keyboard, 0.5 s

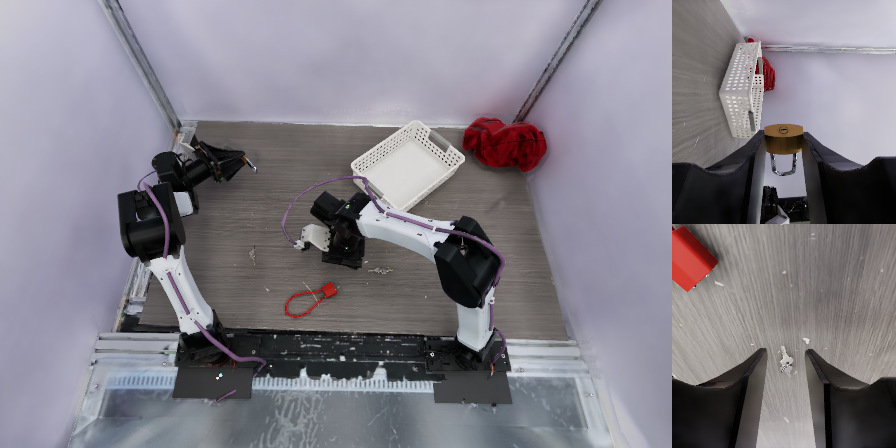R 51 875 365, -12 99 0, 9 1 100, 34. L -257 776 627, 73 1 68, -1 -100 2, 30. Camera 933, 1 88 48, 100 -1 0

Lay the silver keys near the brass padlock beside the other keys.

R> d28 f7 s3 q6 l3 L> x30
